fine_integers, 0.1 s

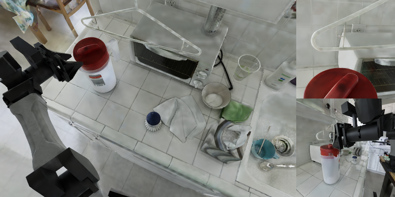R 455 333 262, 92 -37 -15, -37 -93 7, 56. Camera 155 -15 800, 39 11 -91, 26 -96 -1
45478,33282,26163,21484,-3375,18287,5555

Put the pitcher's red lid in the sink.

45544,33319,28711,21148,-4336,19032,5565
